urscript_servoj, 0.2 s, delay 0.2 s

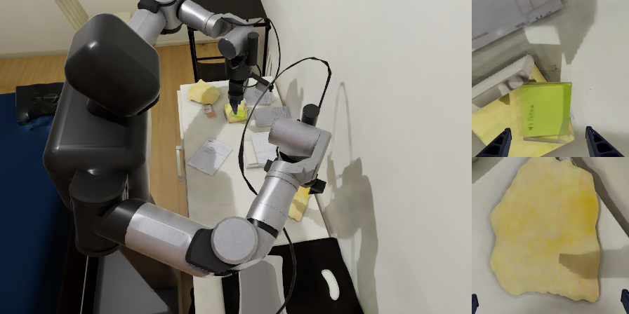R joints -87 -50 54 -86 -87 88 -89, 458 -93 110, 16 24 -96, 82 -58 -1, 103. L joints -80 86 -69 -107 98 81 70, 358 293 70, 4 -4 -100, -39 -92 2, 56. Camera 222 -541 879, 9 60 -80, 99 -15 0
servoj([-1.5133, -0.8729, 0.9374, -1.5046, -1.5231, 1.5436, -1.5539]) # right
rq_move(2) # right
servoj([-1.3925, 1.4944, -1.1978, -1.8637, 1.7154, 1.4184, 1.2193]) # left
rq_move(116) # left

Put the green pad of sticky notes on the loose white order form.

rq_move(0) # right
servoj([-1.3800, 1.4849, -1.2061, -1.8578, 1.7004, 1.4005, 1.2214]) # left
rq_move(119) # left
